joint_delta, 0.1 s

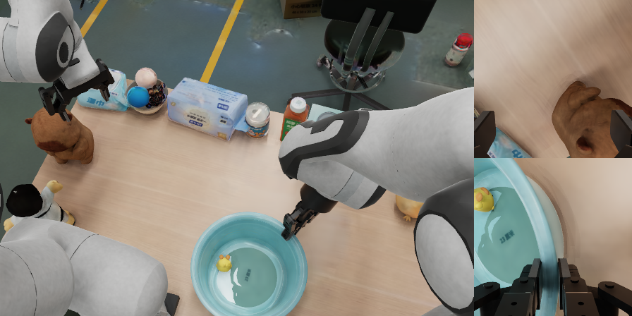R joints 47 -2 -19 -159 39 137 -104, 245 -41 93, -38 30 -87, 70 -53 -48, 12. L joints -4 -25 33 -151 20 127 95, 346 448 244, -1 4 -100, -81 59 3, 85. Camera -109 -14 968, 49 13 -86, 26 -97 0

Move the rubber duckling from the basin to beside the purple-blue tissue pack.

R500500500500500500500488 L500481451480457494352501
